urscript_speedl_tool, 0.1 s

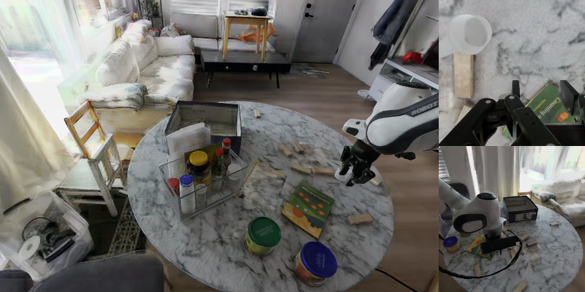R 473 525 502, -1 100 2, 3 2 -100, 48. Camera 609, 4 63 78, 100 -6 0

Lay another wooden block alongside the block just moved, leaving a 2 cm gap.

speedl(in_tool([-0.034, -0.136, 0.001, 0.03, 0.00, 0.11]), a=5)
rq_move(105)
